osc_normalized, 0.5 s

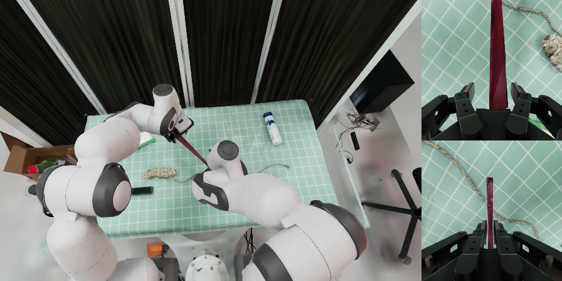R 410 -53 121, 16 14 -98, -67 75 -1, 11. L 577 92 106, -7 -7 -100, -67 74 0, 57. Camera 51 -33 1179, 42 -2 -91, -4 -100 0

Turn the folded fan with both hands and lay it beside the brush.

[-0.001, -0.001, 0.007, 0.000, -0.007, -0.001, 1.00, -0.012, 0.014, -0.003, 0.000, 0.000, 0.000, 0.60]
